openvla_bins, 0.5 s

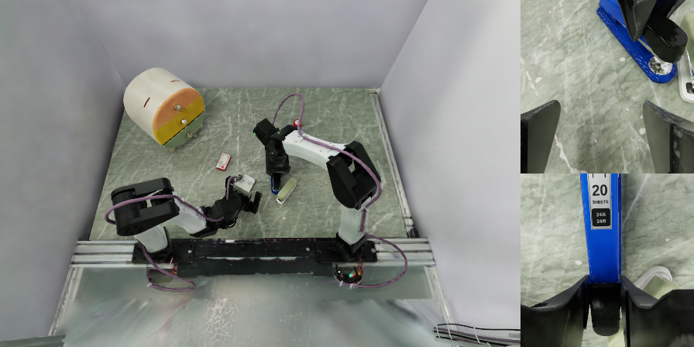R 60 -1 1007, 0 23 97, 100 -2 1, 27. L -35 56 971, 48 -61 63, 86 46 -21, 77. Camera 936, 1 -46 -89

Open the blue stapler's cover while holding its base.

115 123 131 128 153 174 62 128 128 128 128 128 128 227
